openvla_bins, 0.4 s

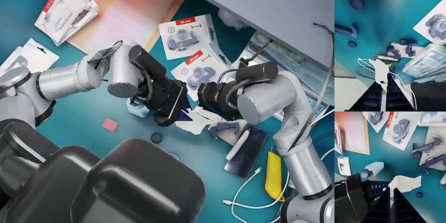R 89 -16 1117, -39 -2 92, 79 50 35, 9. L 60 14 1160, 52 39 76, 39 -90 19, 10. Camera 1286, 0 -22 -98

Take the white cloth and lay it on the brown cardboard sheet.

128 128 128 128 128 128 66 128 128 128 128 128 127 0
